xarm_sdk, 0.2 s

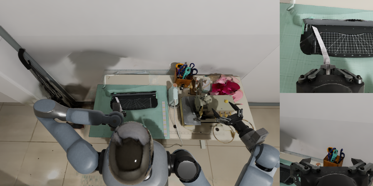R 300 -450 367, 89 36 -28, 37 -93 2, 103. L 348 136 73, 45 4 -89, 8 -100 -1, 9. Camera -27 -36 1157, 45 3 -89, 3 -100 -2
right.set_servo_cartesian([299.6, -450.1, 367.3, 176.2, -73.9, 25.7])
right.set_gripper_position(850)
left.set_servo_cartesian([347.7, 136.2, 73.2, -179.6, -26.7, 4.2])
left.set_gripper_position(73)

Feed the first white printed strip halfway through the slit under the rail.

left.set_servo_cartesian([343.8, 134.4, 55.8, -180.2, -26.3, 4.4])
left.set_gripper_position(0)
